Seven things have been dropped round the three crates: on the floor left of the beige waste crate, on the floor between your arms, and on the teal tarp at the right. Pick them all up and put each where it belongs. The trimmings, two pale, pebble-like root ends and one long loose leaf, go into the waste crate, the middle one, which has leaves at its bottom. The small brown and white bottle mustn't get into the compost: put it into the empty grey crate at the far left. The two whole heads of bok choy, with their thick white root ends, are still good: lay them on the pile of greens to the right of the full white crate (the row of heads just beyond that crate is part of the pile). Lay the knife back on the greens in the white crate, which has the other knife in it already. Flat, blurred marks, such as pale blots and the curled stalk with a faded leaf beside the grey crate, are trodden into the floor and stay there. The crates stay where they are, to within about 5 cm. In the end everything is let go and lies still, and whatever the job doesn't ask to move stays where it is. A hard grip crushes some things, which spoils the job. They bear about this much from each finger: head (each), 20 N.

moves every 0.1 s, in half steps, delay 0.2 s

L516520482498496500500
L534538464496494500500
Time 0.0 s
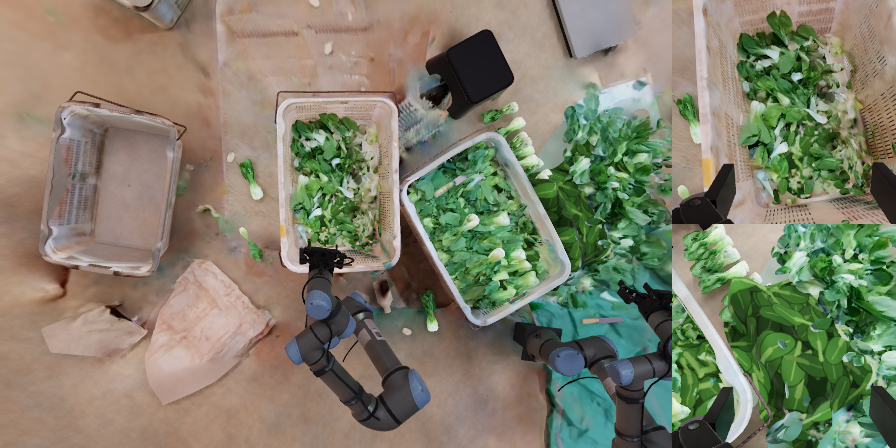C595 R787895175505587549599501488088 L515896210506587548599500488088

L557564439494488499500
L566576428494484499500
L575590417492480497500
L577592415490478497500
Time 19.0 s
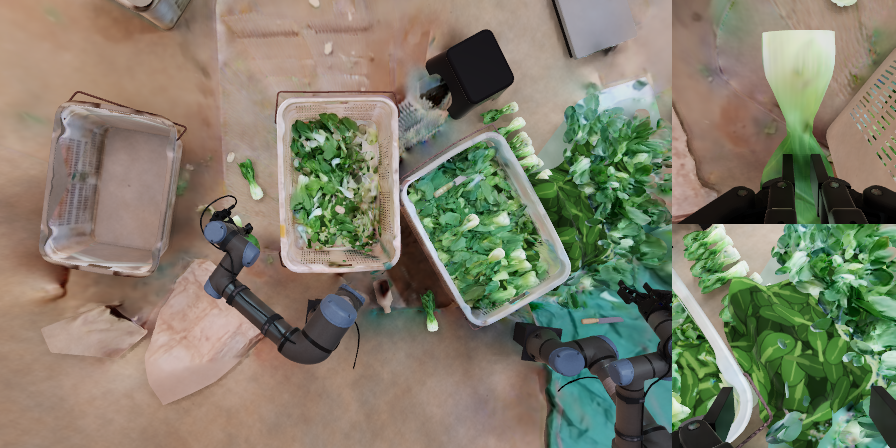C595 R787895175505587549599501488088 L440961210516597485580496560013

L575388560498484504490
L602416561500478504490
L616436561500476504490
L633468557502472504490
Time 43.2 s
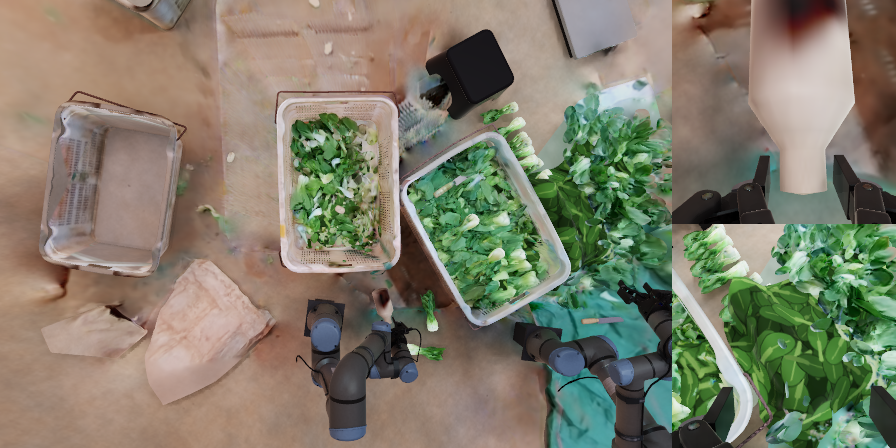C595 R787895175505587549599501488088 L584998112485590541596502529044

L431372530495488507490
L429372532495486509490
L426374535493484511490
L424376537493482511490
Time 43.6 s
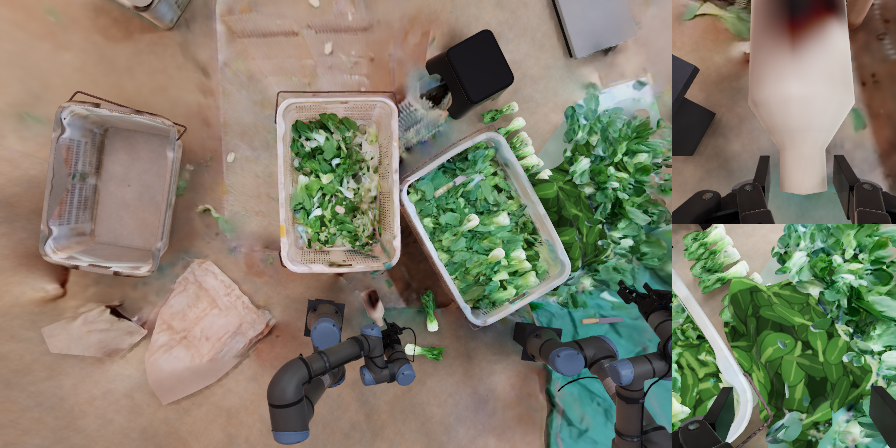C595 R787895175505587549599501488088 L573978117479591537593507536044

L419382544493482511490
L415384546495482511490
L410392555495480513490
L406398559493480513490
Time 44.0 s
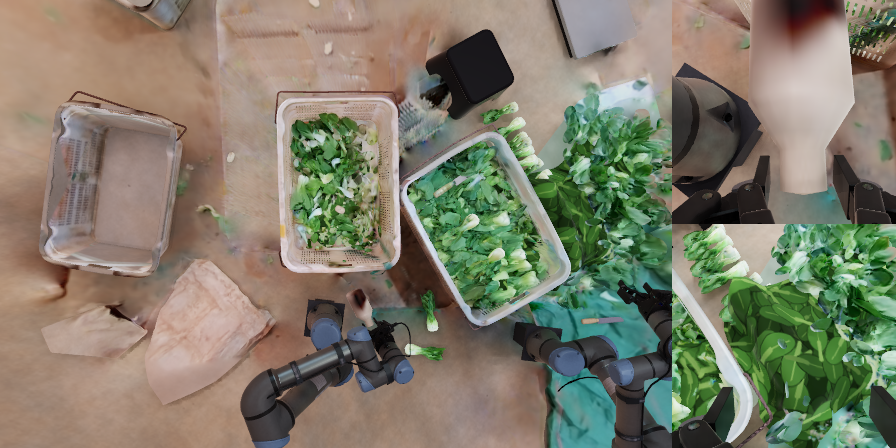C595 R787895175505587549599501488088 L558956124469590530588515546044

L397416570493478513490
L392426575495480513490
L387448582496478515490
L385458584496480515490
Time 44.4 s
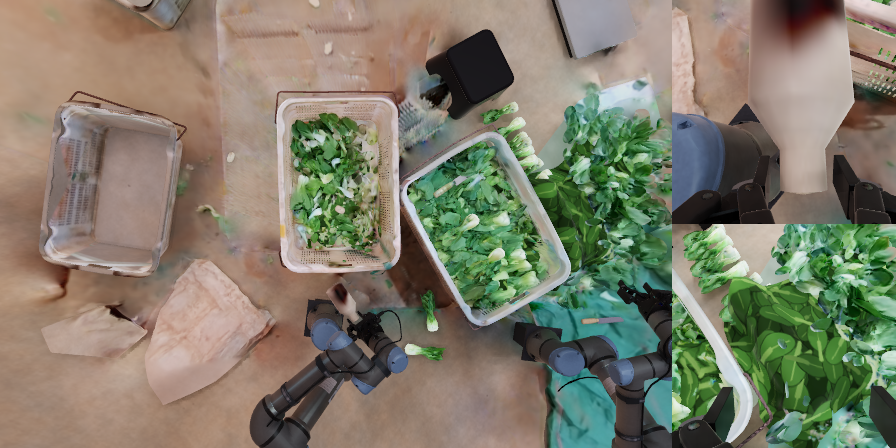C595 R787895175505587549599501488088 L537938138456588521578525557044

L379478587495478513490
L375486583497480510490
L372500579497480510490
L372504575497482510490
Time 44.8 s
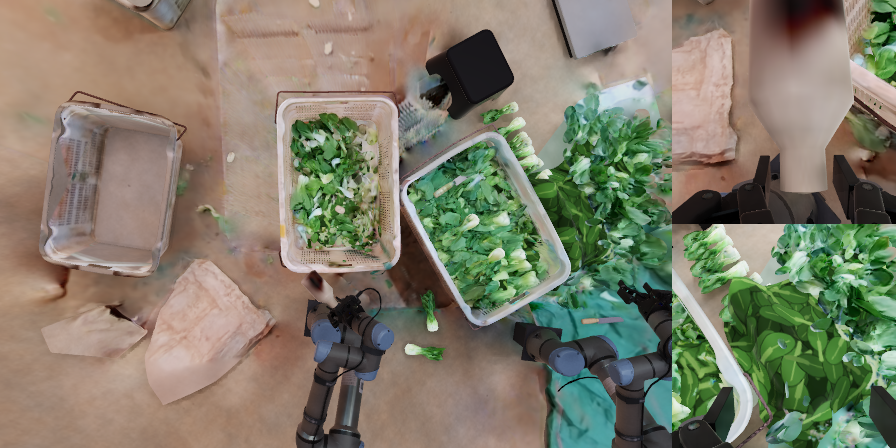C595 R787895175505587549599501488088 L518934152449585513569532565044

L369512568497482508490
L366514564499482506490
L362516556498482504490
L361516552498484502490
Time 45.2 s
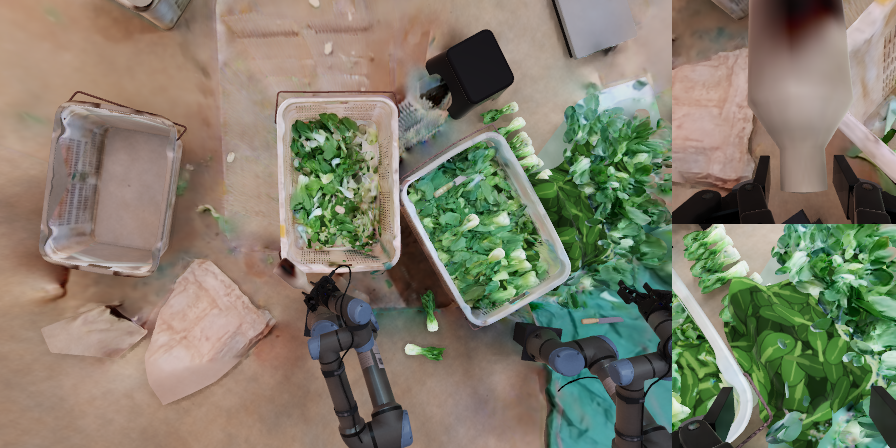C595 R787895175505587549599501488088 L494935165443582506559536573044

L358512545500484500490
L358510541502486500490
L355506535502488498490
L355506531502490496490
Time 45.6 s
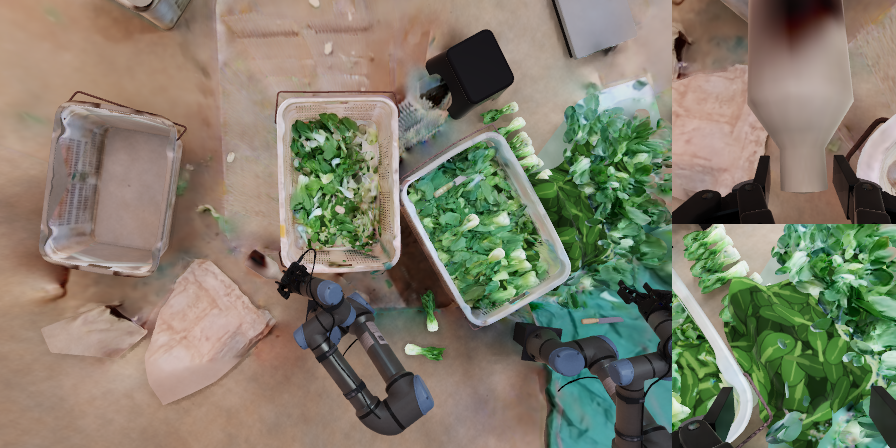C595 R787895175505587549599501488088 L466938175442581500550536579044

L352504525501490494490
L352504523503490492490
L351502521503492490490
L351500521505494487490
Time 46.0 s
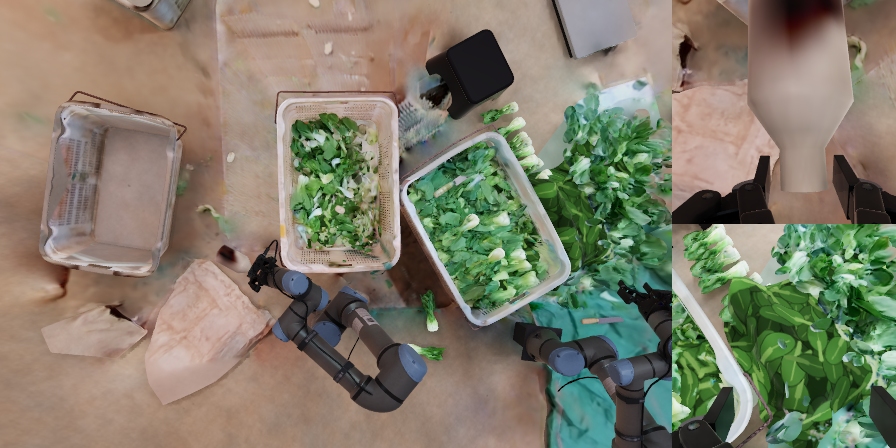C595 R787895175505587549599501488088 L442939179445583498547533582044

L351500519505494487490
L351502517504496485490
L353502515504496483490
L353502515504498481490
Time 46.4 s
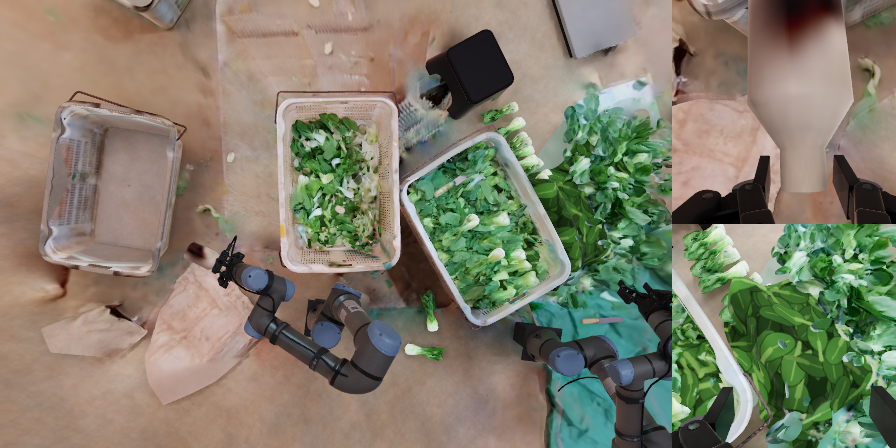C595 R787895175505587549599501488088 L415939183452588498546527585044

L353504517504498479490
L353506517504500479490
L353506519504500479490
L353508519504500479490
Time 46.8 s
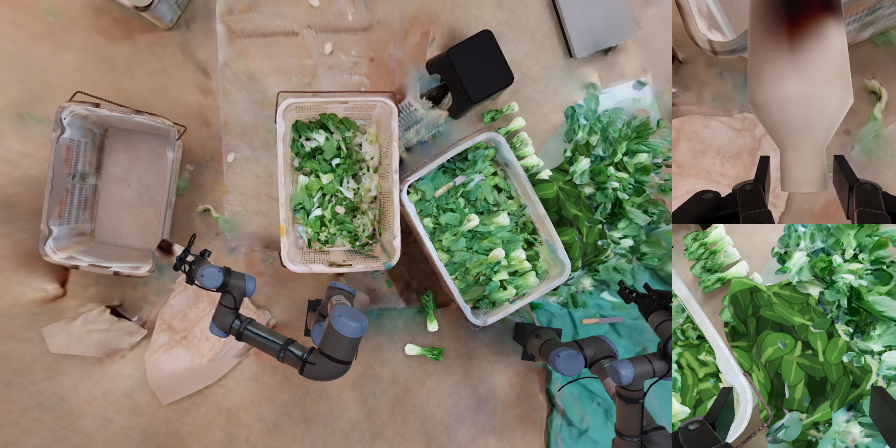C595 R787895175505587549599501488088 L385940187465594500548518586044

L354512525503500477490
L356516527503502475490
L359524535503502477490
L362532540501502478490
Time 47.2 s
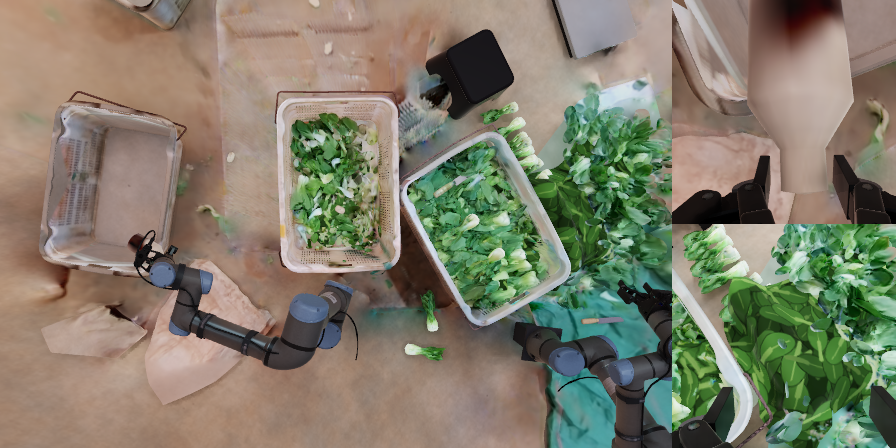C595 R787895175505587549599501488088 L362942191477597502550510586044

L375556547501500478490
L387574551501500478490
L413604546502500480490
L429618545502500482490
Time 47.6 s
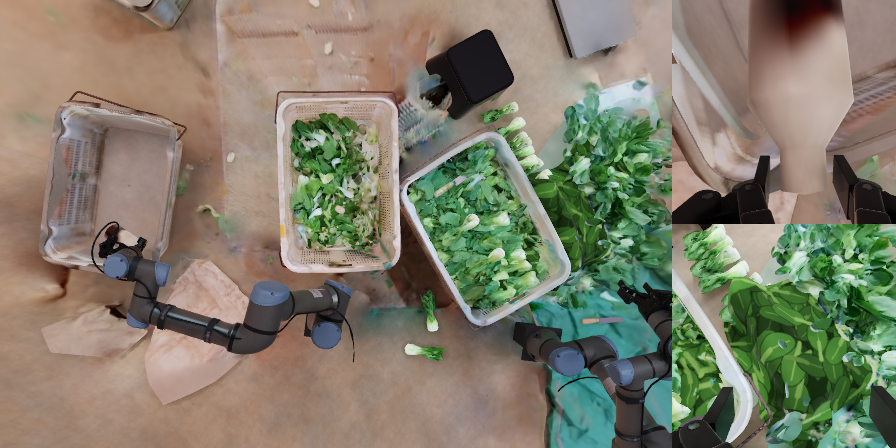C595 R787895175505587549599501488088 L338951200491600504552502585044

L456636535502500482490
L465642530502500484490
L480648520500500486490
L486648518499500488490
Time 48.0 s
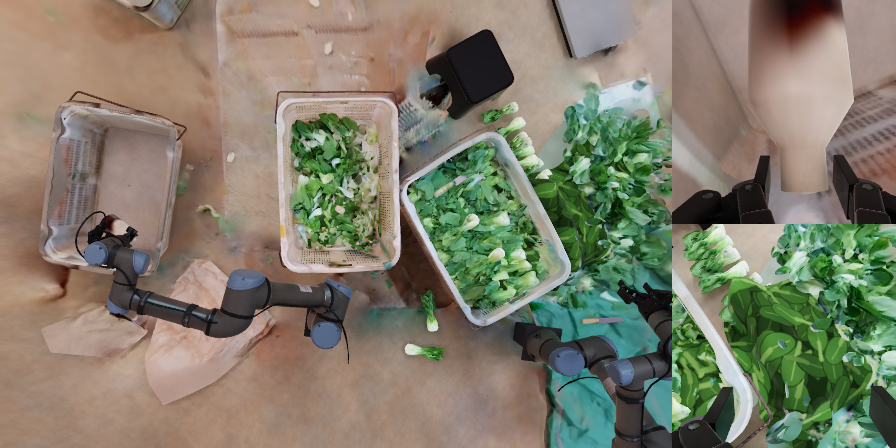C595 R787895175505587549599501488088 L328974206502600505552495585044

L493648513499498488490
L495648509499496490490
L496636504499496494490
L498626500500496496490
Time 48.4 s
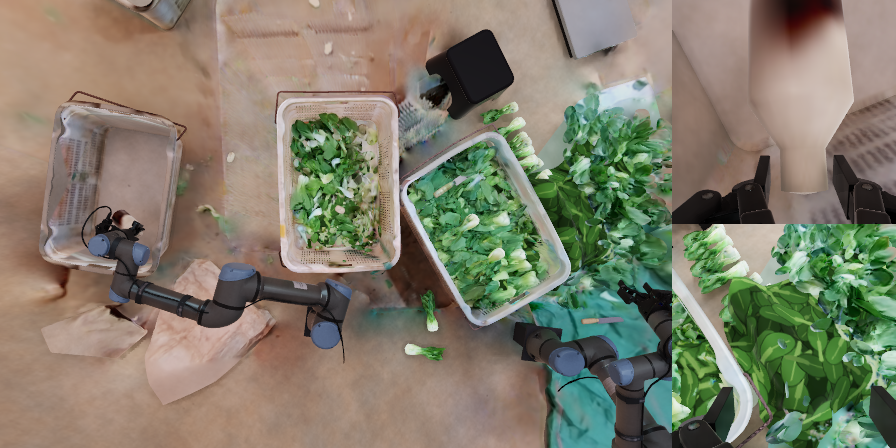C595 R787895175505587549599501488088 L326999209510599504550491586044

L500594500
L500574500
L498534498
L500518498
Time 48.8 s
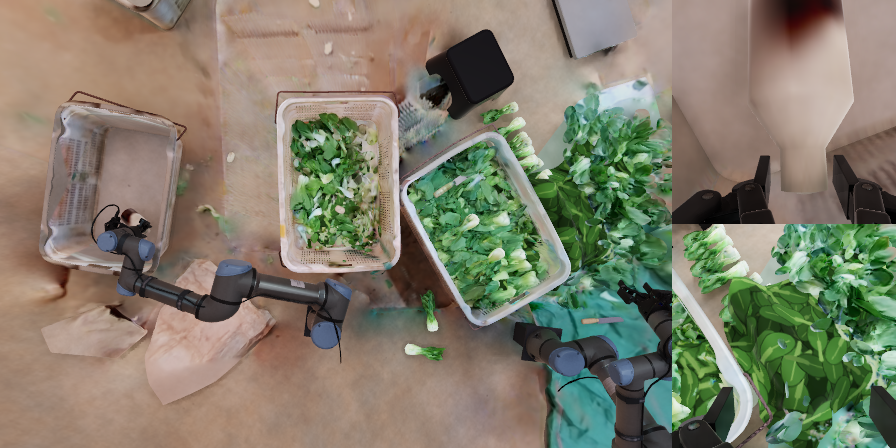C595 R787895175505587549599501488088 L326999210511599504549491587044

hold
hold
L500500498500500500525
L500500498500500500525
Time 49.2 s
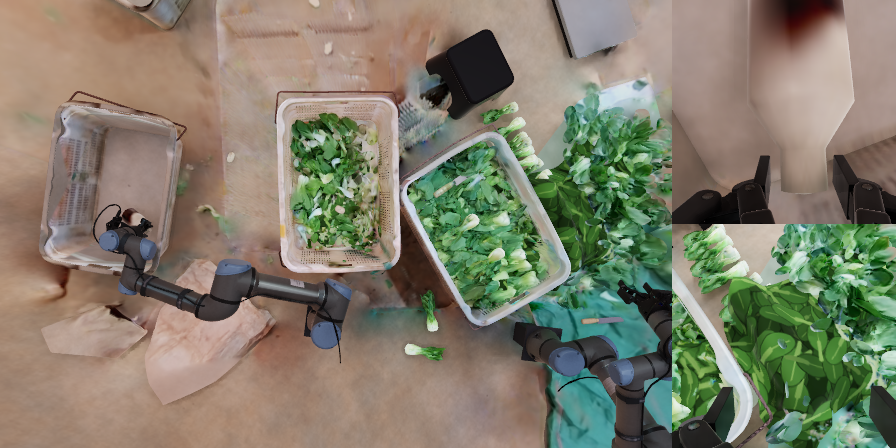C595 R787895175505587549599501488088 L326999210512599504549491587044

L500498498500500500525
L500496500500500500518
L500496500500500500506
hold
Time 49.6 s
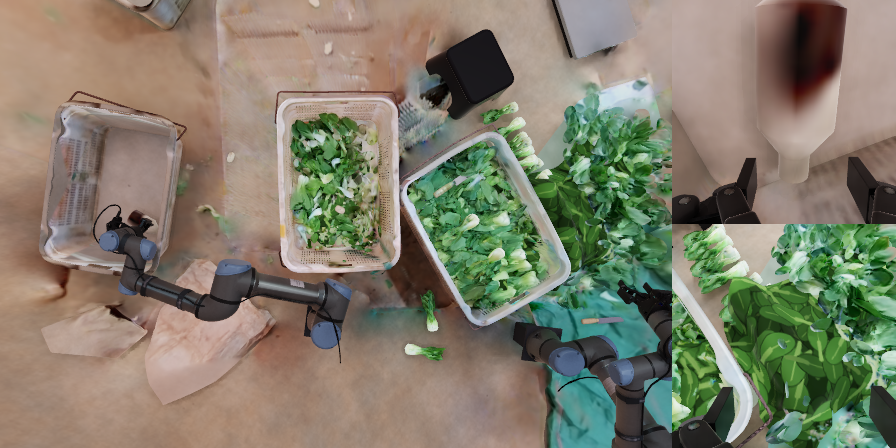C595 R787895175505587549599501488088 L326999209512599504549491587069

hold
hold
hold
hold
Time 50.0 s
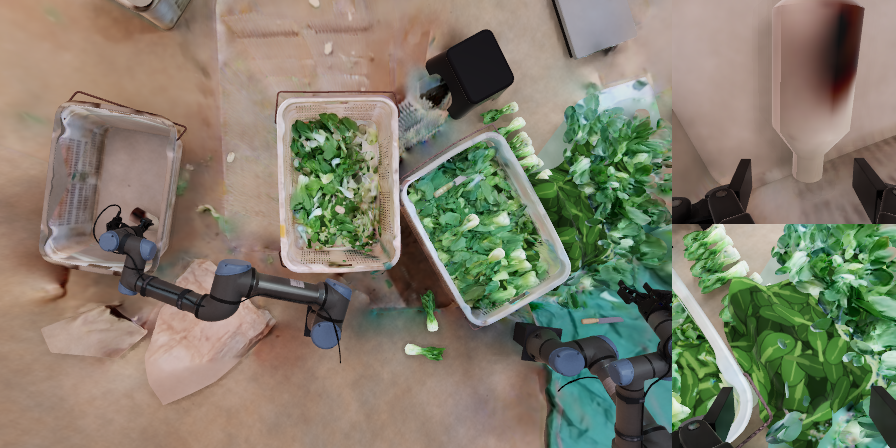C595 R787895175505587549599501488088 L326999209512599504549491587068

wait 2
L498470500
L496440498
L494396499500508504500
L494376499503514506500
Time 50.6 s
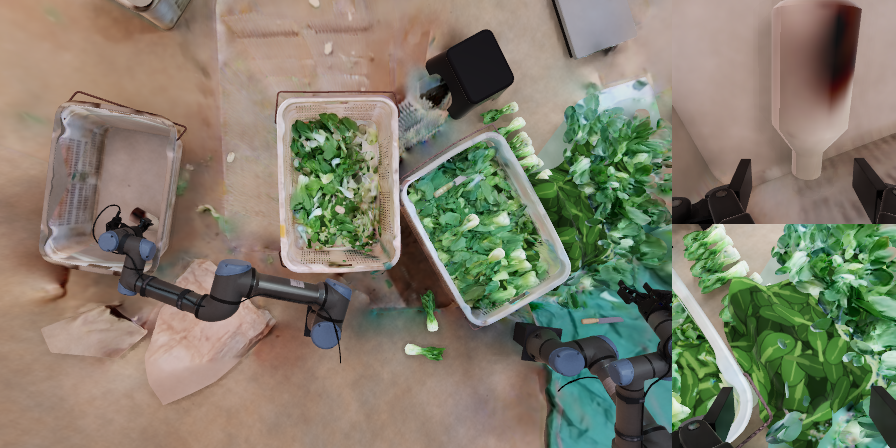C595 R787895175505587549599501488088 L326999209512599504549491587068

L496356502505518507500
L501354506509516509500
L508352513512514513500
L516356518514514515500
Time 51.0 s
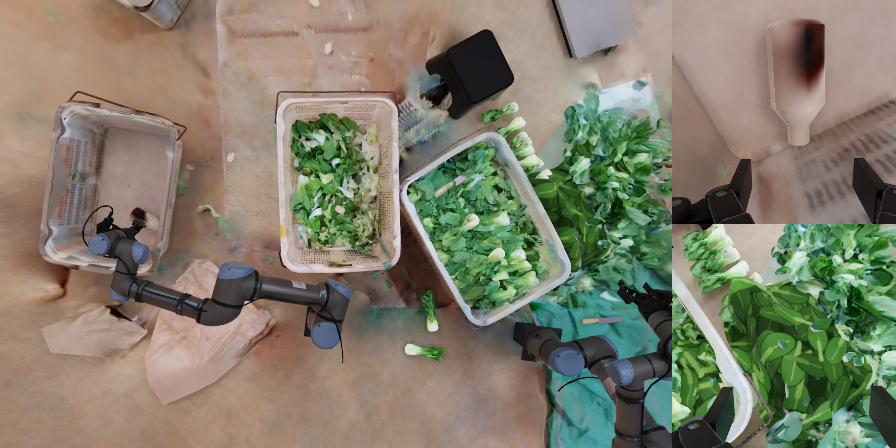C595 R787895175505587549599501488088 L325992210508600506557491582068

L534366532514514516500
L548372545514516518500
L576400566514516518500
L593424576514516520500
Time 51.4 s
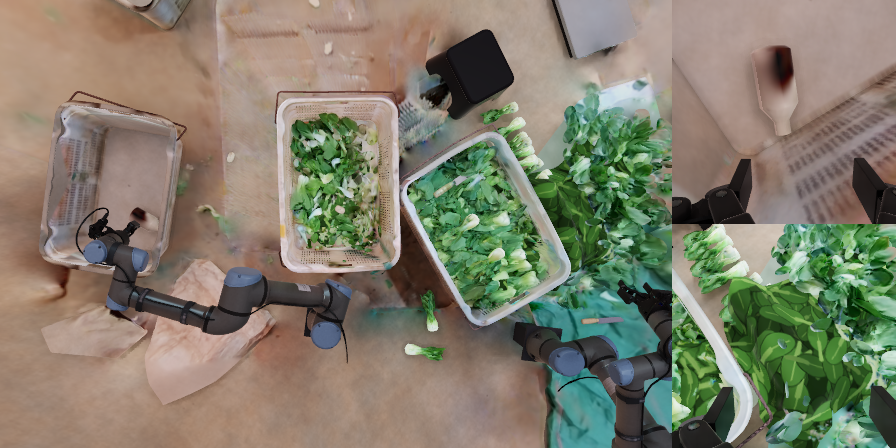C595 R787895175505587549599501488088 L330967214499599514565490575068

L615462585512518521500
L620480583510520521500
L626494580508524519500
L629496574506526517500
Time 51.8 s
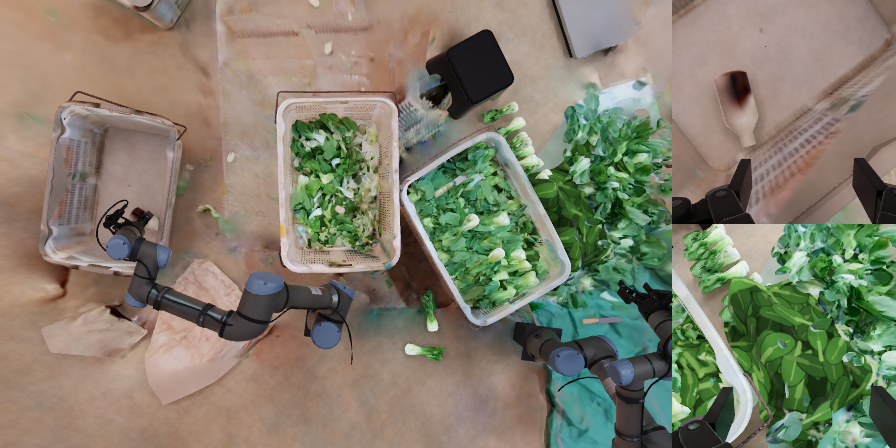C595 R787895175505587549599501488088 L349957229488596523574493567068

L631506569502530516487
L633514569498532516487
L623540570494538515488
L615558571491540513500
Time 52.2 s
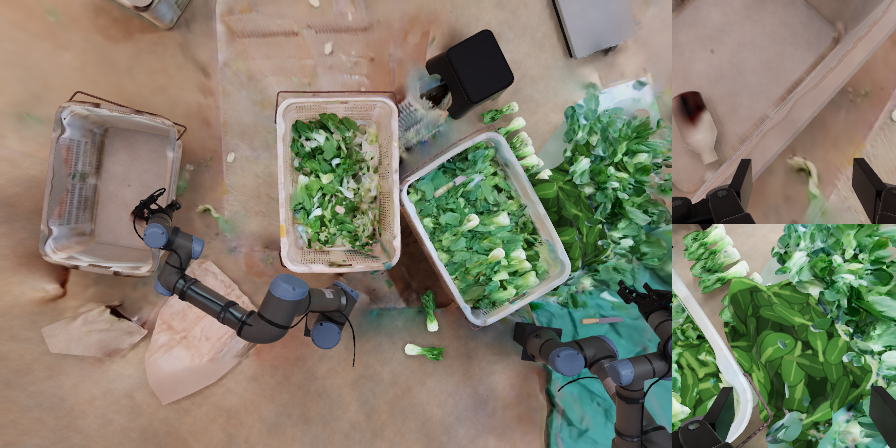C595 R787895175505587549599501488088 L372957241482594528585501553056

L595588573489544509500
L583604575489544505500
L567616577486548504500
L563618575486548502500
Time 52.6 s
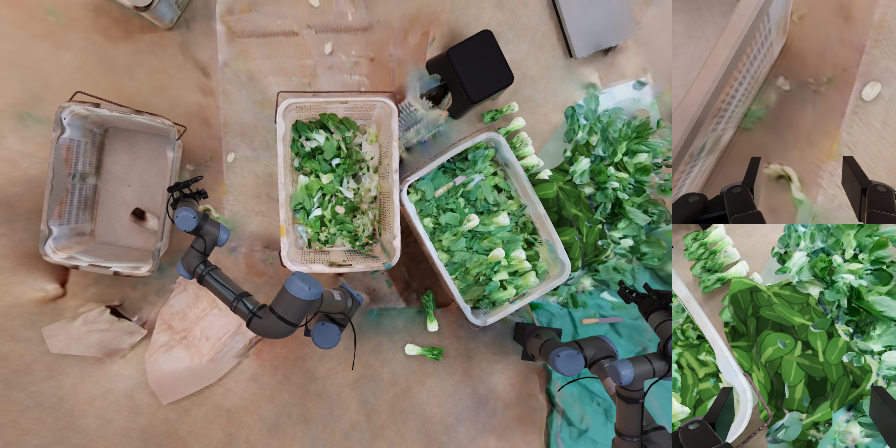C595 R787895175505587549599501488088 L390970255483595527596509528055

L557620576486548502500
L555620578486548500500
L553620578488546497500
L553622578488544497500
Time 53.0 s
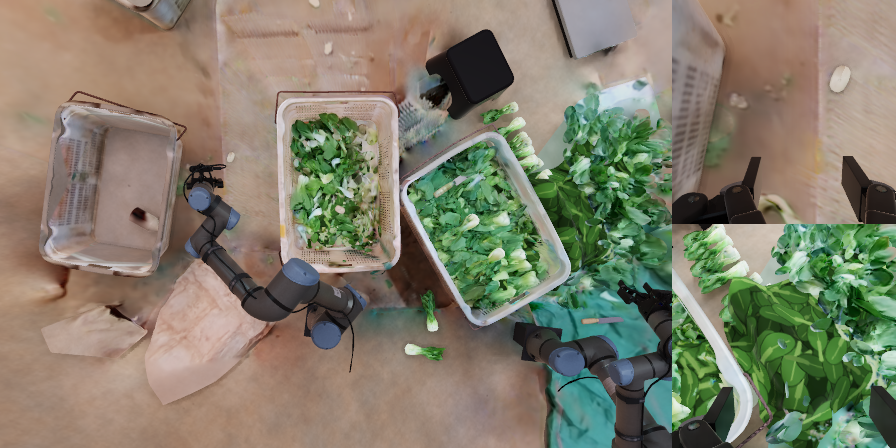C595 R787895175505587549599501488088 L401990269489597523599512497055

L549626573492538497500
L545630571494536497500
L533628557498528498500
L526624549500524498500
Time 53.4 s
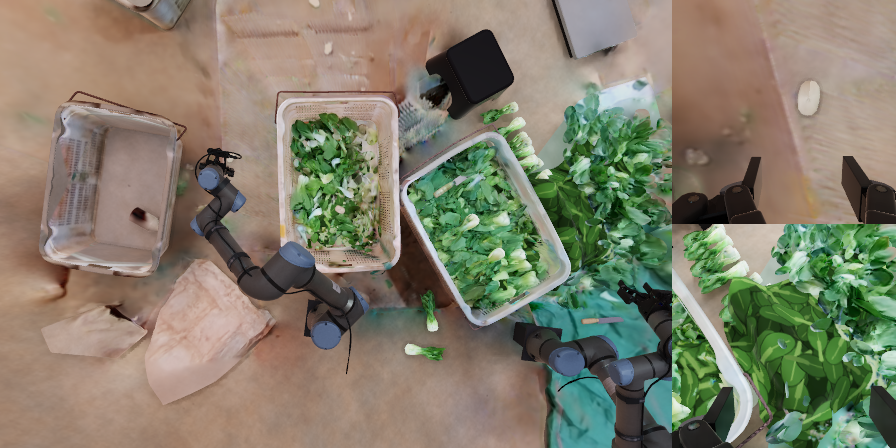C595 R787895175505587549599501488088 L409999282496598520595509472055

L513602529500514500500
L506582519500506500500
L503546508
L502522504
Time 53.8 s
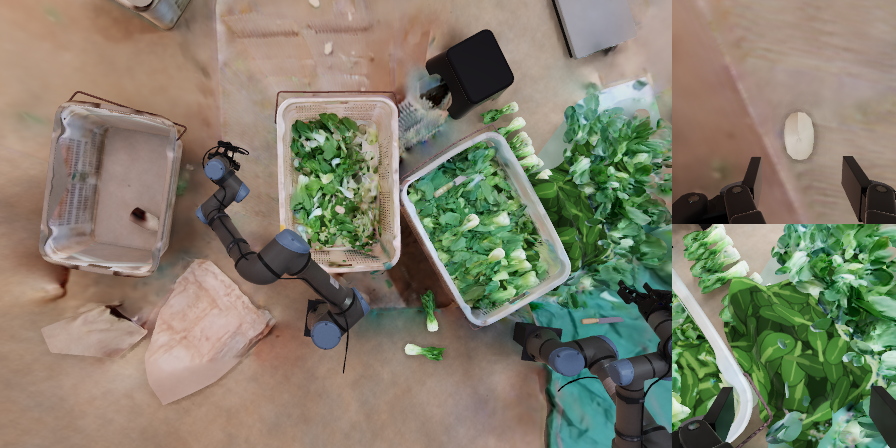C595 R787895175505587549599501488088 L412999289499598520592509462055

L502506500
L504506500
L504506500
L504506500
L502504500
hold
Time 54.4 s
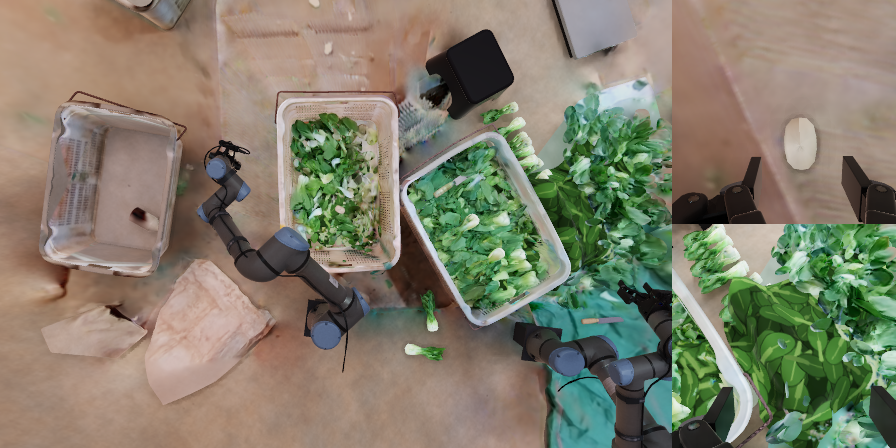C595 R787895175505587549599501488088 L412999289498598520592509462055

hold
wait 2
L498520504497498492500
L499538508494498487500
L499554510494498487500
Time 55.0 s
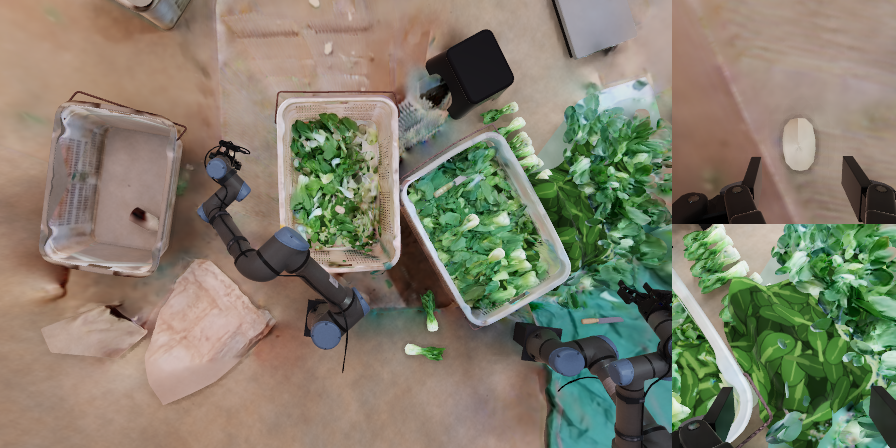C595 R787895175505587549599501488088 L412999290499598519592508462055

L499554508497498494500
L499544506
L499532506
L500516504
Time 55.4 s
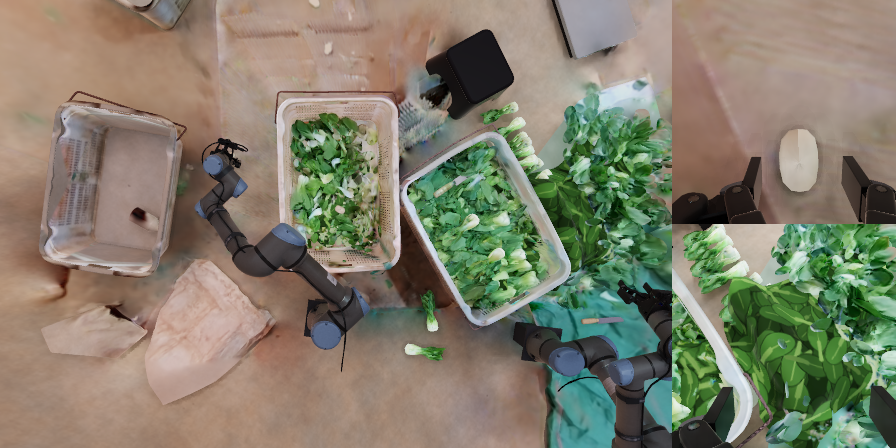C595 R787895175505587549599501488088 L412999291505598517593502463055

L500510502
L500500500500500500460
L500500500500500500460
L498496500500500500460
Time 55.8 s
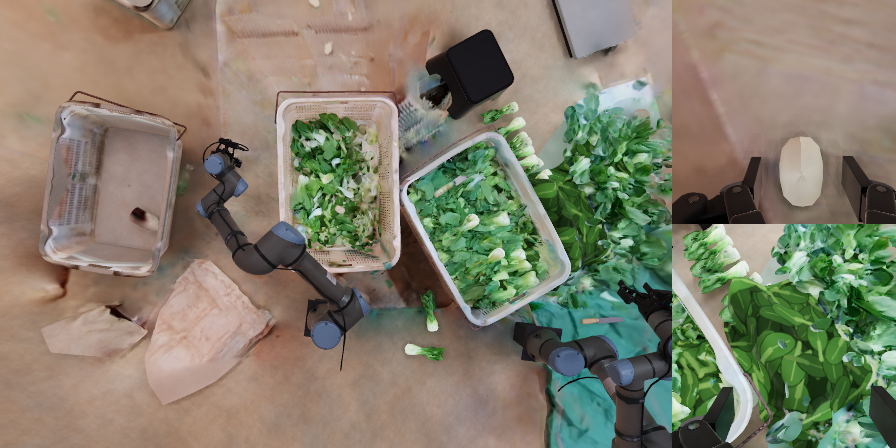C595 R787895175505587549599501488088 L412999292505598517593502463055

L498496500500500500461
L498496500500500500473
L498496500500500500473
L498496500500500500473
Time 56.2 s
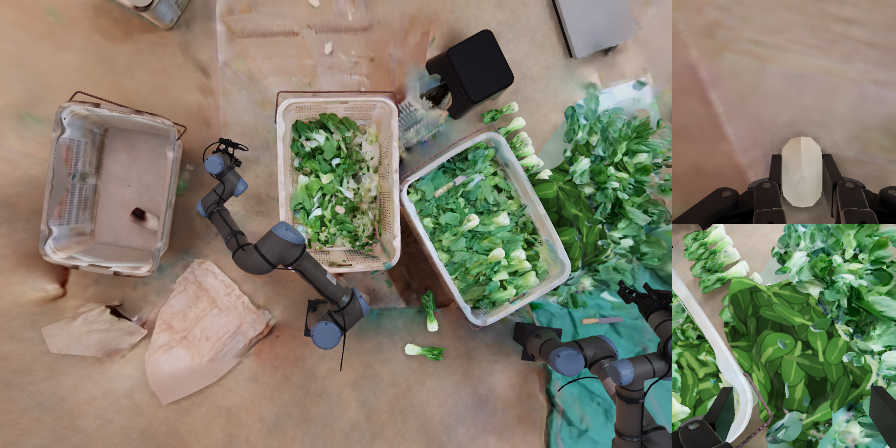C595 R787895175505587549599501488088 L412999292505598517593502463028

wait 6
L500476498
L502452496
L517414488
L530394482
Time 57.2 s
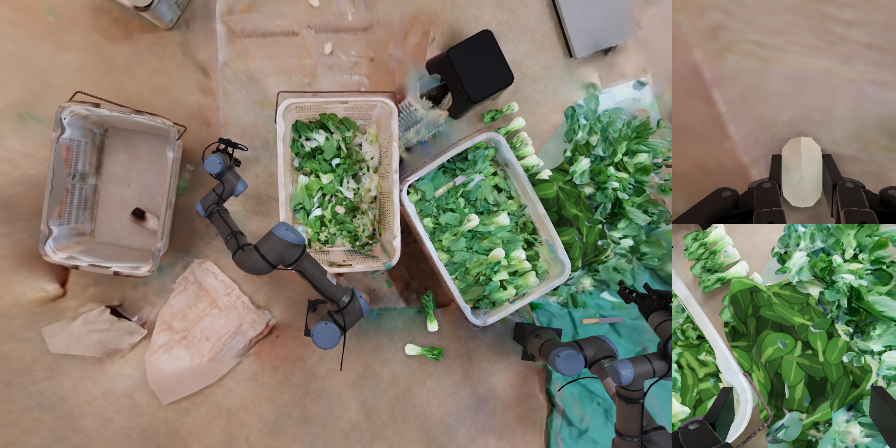C595 R787895175505587549599501488088 L412999291505598517593502463028

L546370477500498500490
L552364476
L555360473498498502490
L556360475
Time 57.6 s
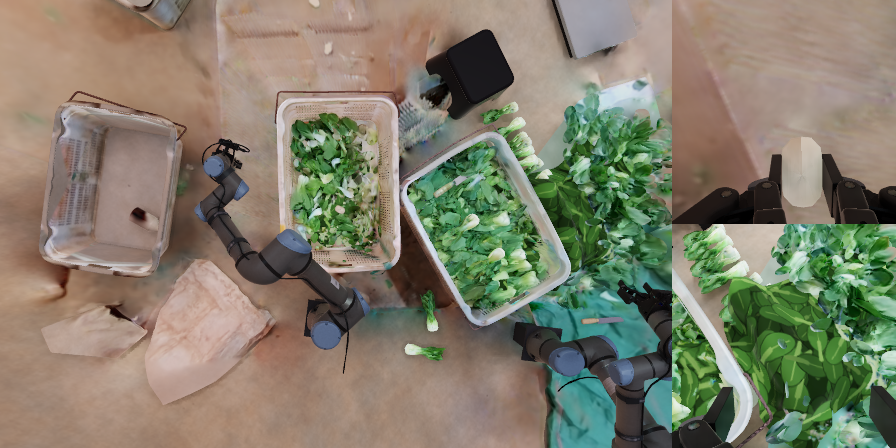C595 R787895175505587549599501488088 L419999288505598517593502464028

L558362475
L560362475500498498490
L563364472
L565364472
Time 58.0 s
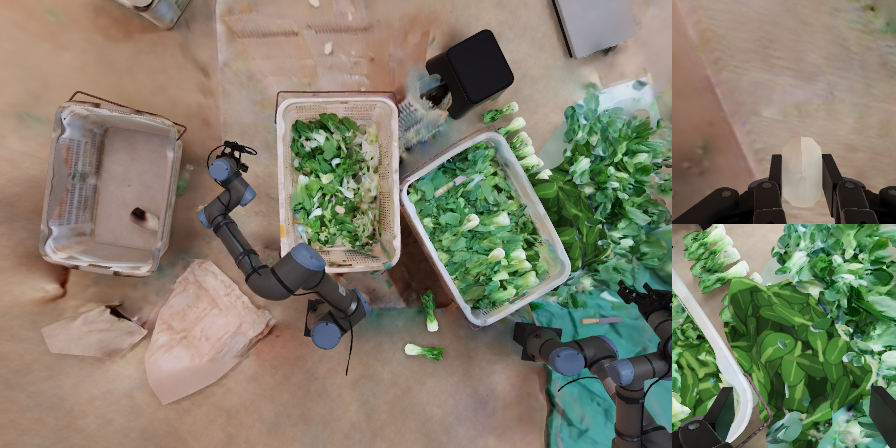C595 R787895175505587549599501488088 L428994283504599516593502464028

L569368472498498500490
L571368474
L581374470
L587378470498498500490
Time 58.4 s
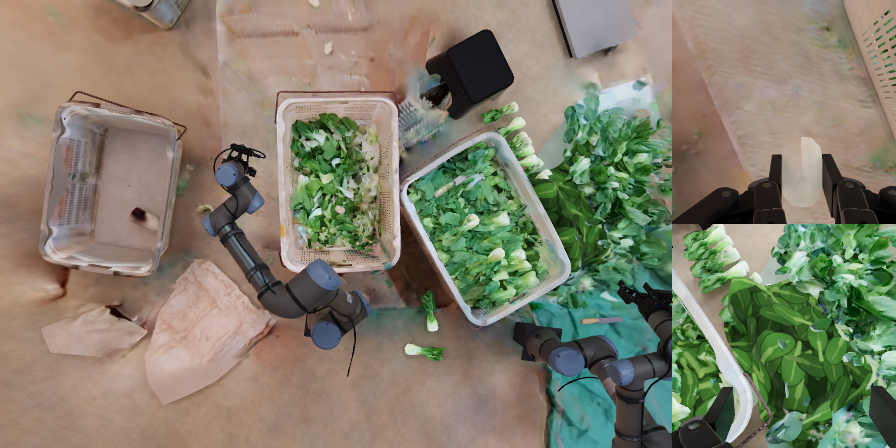C595 R787895175505587549599501488088 L440969278504599515594502466028

L603394466
L611402465498496502490
L629430463498494502490
L637450462496494502490
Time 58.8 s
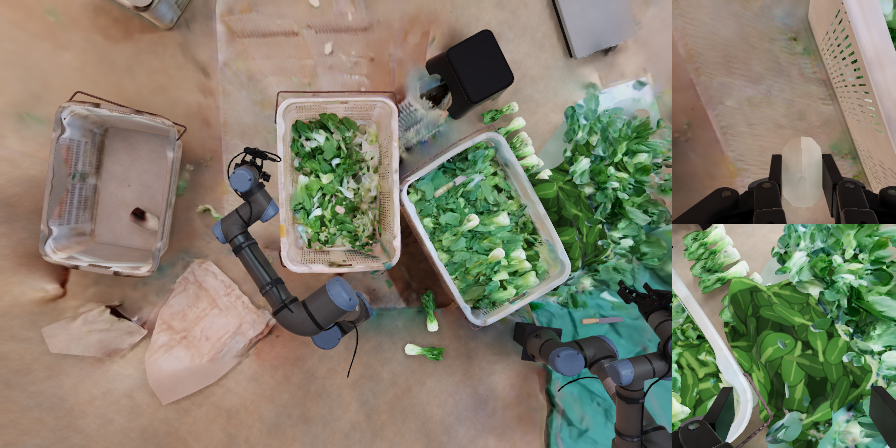C595 R787895175505587549599501488088 L457948272503599515594502467028

L646492461496494502490
L646512461496494504490
L639550462496492504490
L631568463496490504490
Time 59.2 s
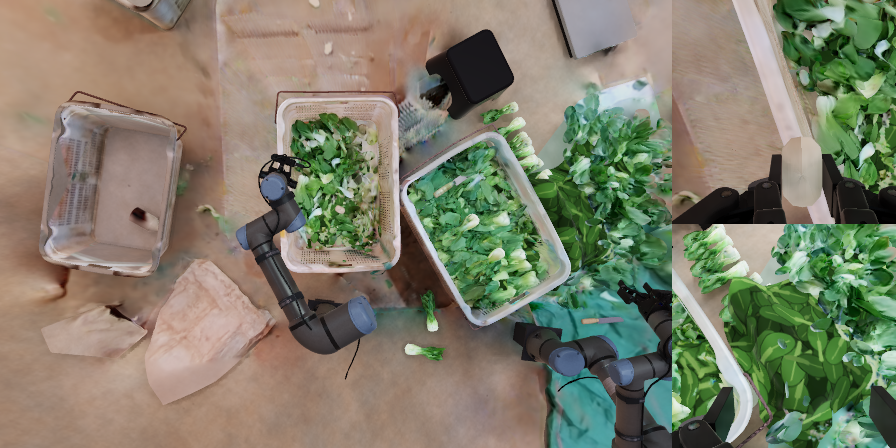C595 R787895175505587549599501488088 L483943265500599513596503471028

L615598464496490504490
L605608466497490506490
L589622468497492506490
L585628466495490507490
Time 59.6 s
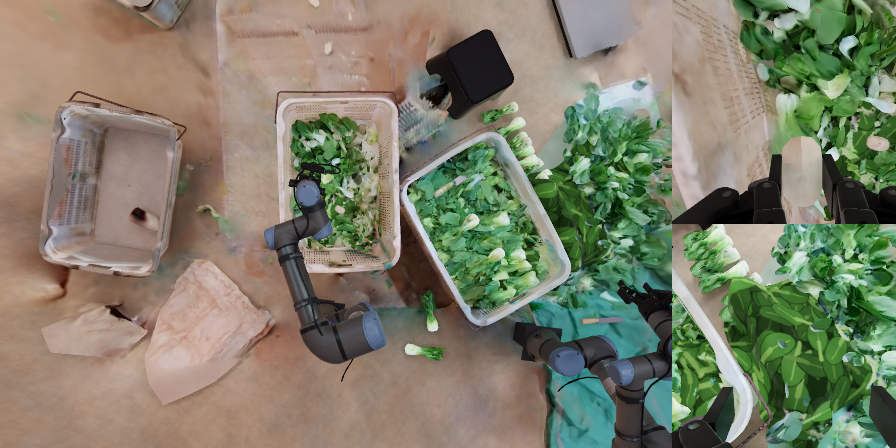C595 R787895175505587549599501488088 L504958258496599511597506476028

L577634469495492505490
L573636469496490504490
L565640470496492504490
L563642471496492504490
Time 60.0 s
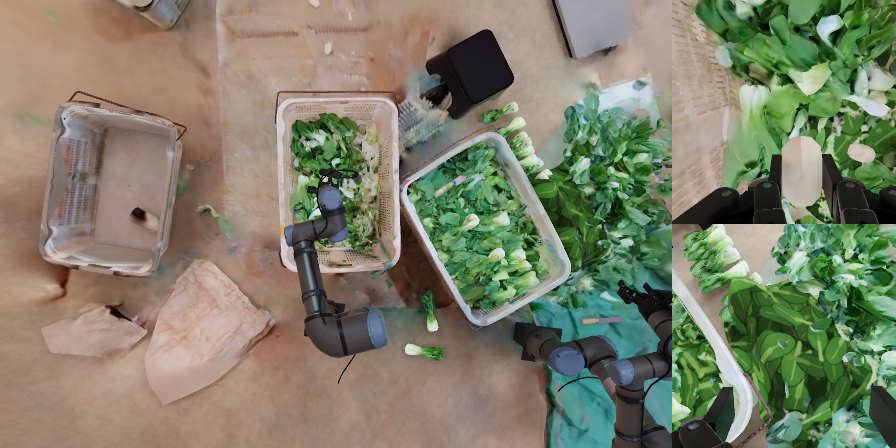C595 R787895175505587549599501488088 L519981253492599508598509482028

L555646473496494504490
L551648474496494504490
L536640480496496502490
L525632487
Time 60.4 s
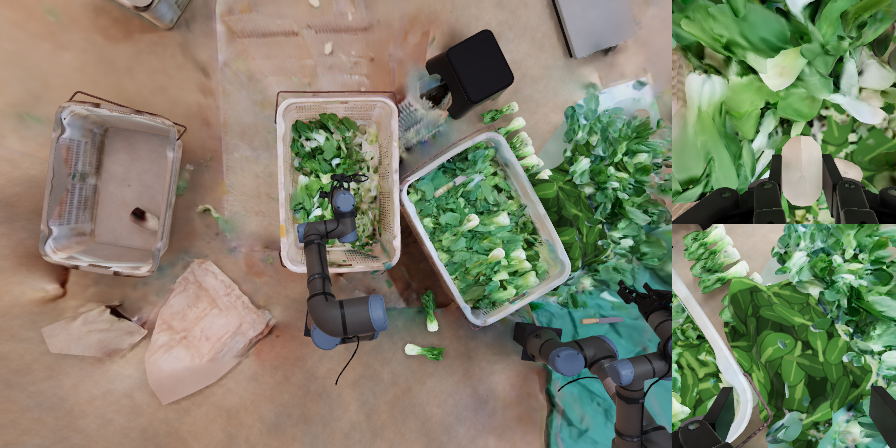C595 R787895175505587549599501488088 L529999248489599507598512486028

L509602493
L507578495
L504538496
L504518496
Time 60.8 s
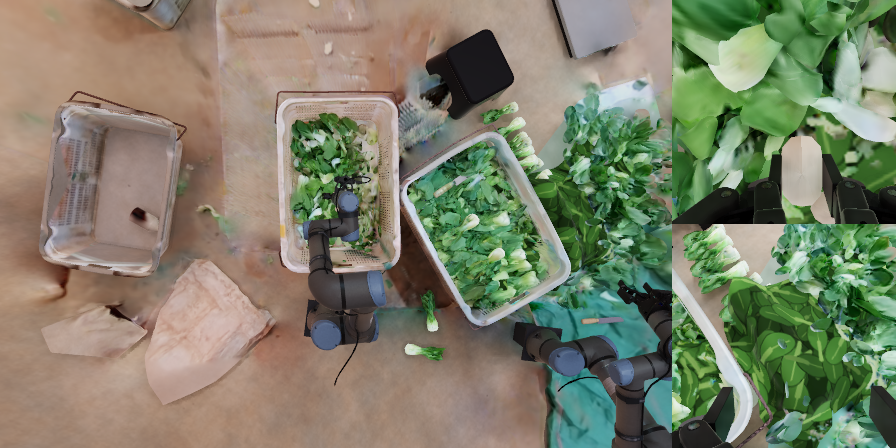C595 R787895175505587549599501488088 L531999247488599505598512487028

L502502498
L502502498
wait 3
L502502500500498500525
L502500500500498500525
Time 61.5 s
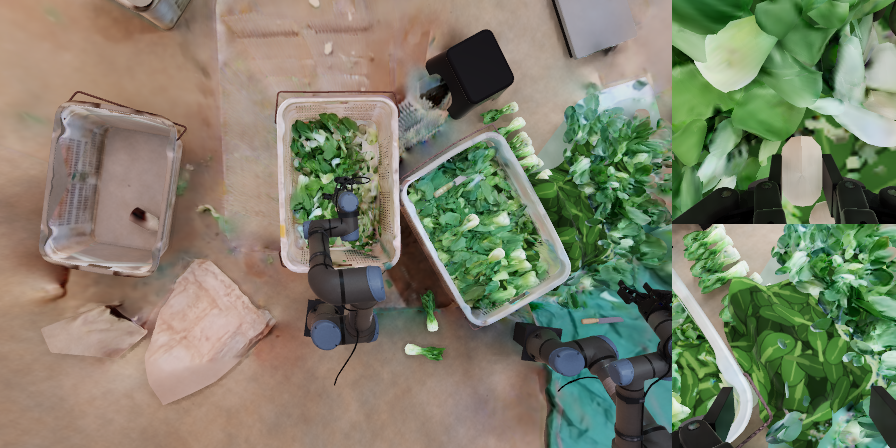C595 R787895175505587549599501488088 L532999246488599505598512487028

L500500500500500500525
L498498500500500500517
L498498500500500500505
hold
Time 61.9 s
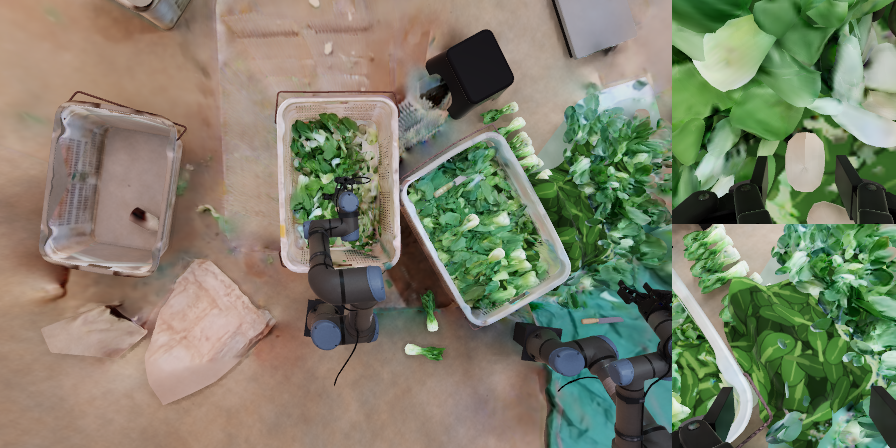C595 R787895175505587549599501488088 L532999246488599505598512487053

hold
hold
L500470500
L500440500
L500396500
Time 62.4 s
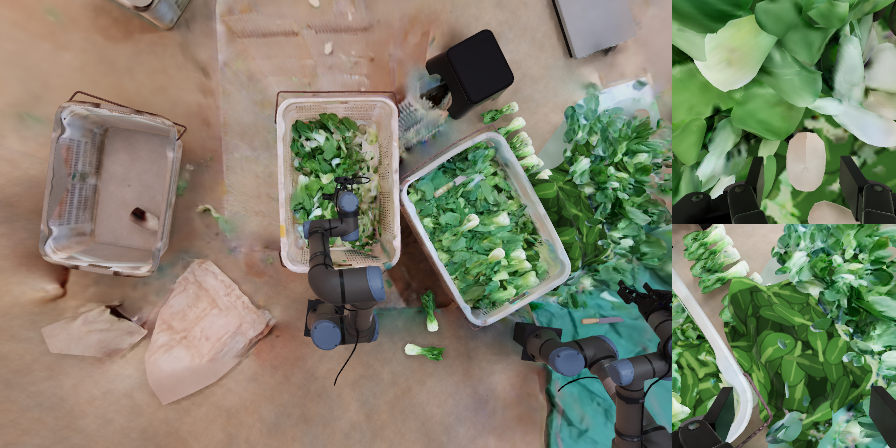C595 R787895175505587549599501488088 L532999246488599505598512487053

L500376500
L500356502
L500352502
L500350502
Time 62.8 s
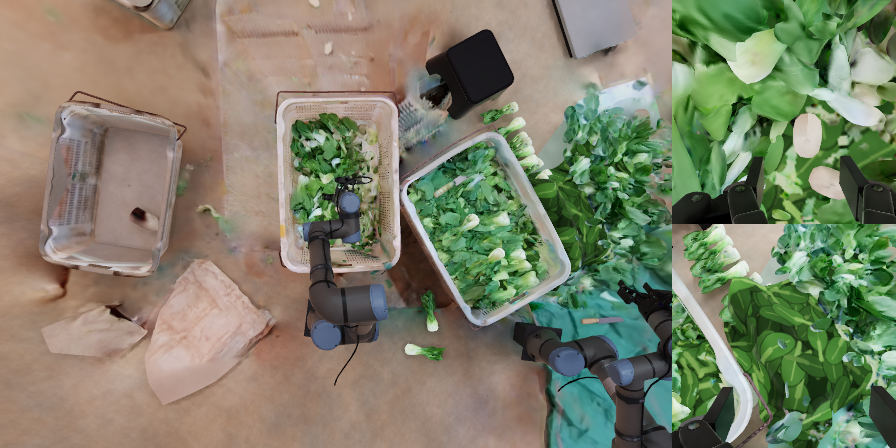C595 R787895175505587549599501488088 L532999246488599505598512487053

L500352502
L500352502
L502352502
L502352502
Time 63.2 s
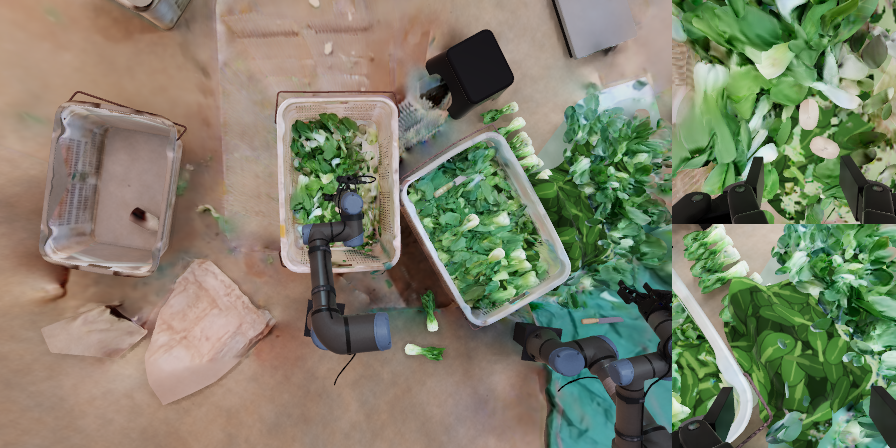C595 R787895175505587549599501488088 L532979246489599505598512487053

L502352500
L500352500
L500350500
L500354502
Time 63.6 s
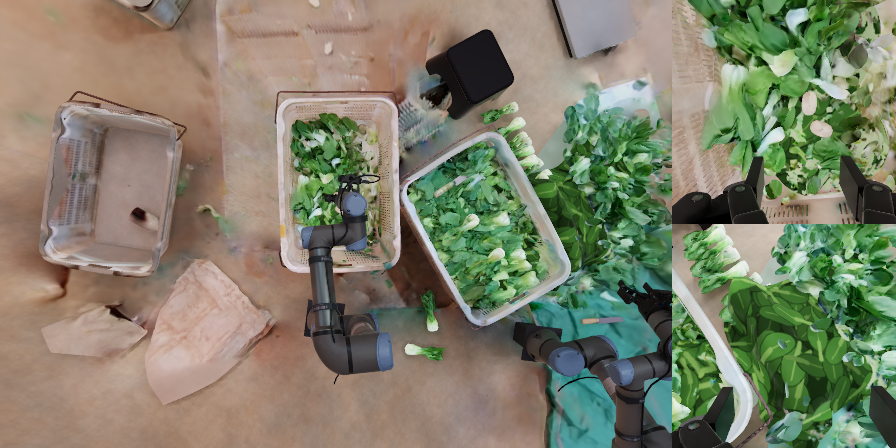C595 R787895175505587549599501488088 L532952246489599505598512488053

L500358502
L500442502
L500522500
L500554500
